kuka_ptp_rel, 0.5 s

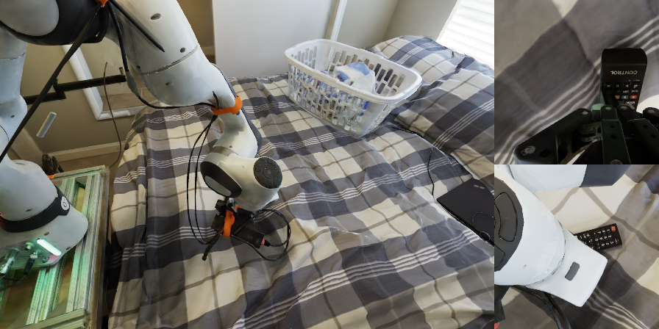R joints -8 34 -4 -127 36 142 -99, 457 -65 88, -16 34 -93, -80 51 33, 0. Camera 340 -493 779, 26 66 -71, 94 -33 3

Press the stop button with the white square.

PTP_REL {A1 -0.55, A2 1.75, A3 0.74, A4 0.33, A5 0.76, A6 1.36, A7 -0.94}
GRIP(0.1)
